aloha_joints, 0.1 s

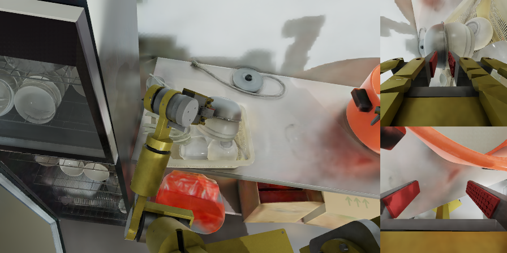R joints -58 83 -108 116 27 -143 -101, 410 -433 186, 0 1 -100, -71 -70 0, 83. L joints -116 -83 111 -115 -39 94 88, 549 214 224, 37 -58 -73, -64 40 -65, 22. Camera 38 465 939, 53 -20 -82, -20 -97 10
[-2.026, -1.444, 1.943, -2.000, -0.677, 1.641, 1.544, 0.26, -1.005, 1.446, -1.881, 2.027, 0.466, -2.494, -1.764, 1.00]

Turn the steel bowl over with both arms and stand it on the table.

[-2.015, -1.459, 1.966, -1.984, -0.642, 1.622, 1.541, 0.25, -1.002, 1.449, -1.883, 2.025, 0.465, -2.494, -1.761, 1.00]
